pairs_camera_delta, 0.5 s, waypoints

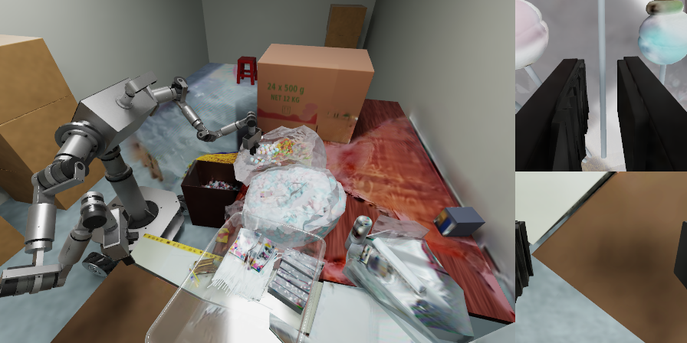R -469 293 827, -5 72 69, 42 64 -65, 72. L -32 -132 1565, 2 68 73, -61 59 -53, 14. Camera 968, 1 -76 -65

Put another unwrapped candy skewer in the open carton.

R: position x=+0 y=+0 z=+0 rotation rx=+0.0 ry=+0.0 rz=+0.0 | L: position x=-1 y=+6 z=+7 rotation rx=+0.0 ry=+0.3 rz=+0.4 grip=-14
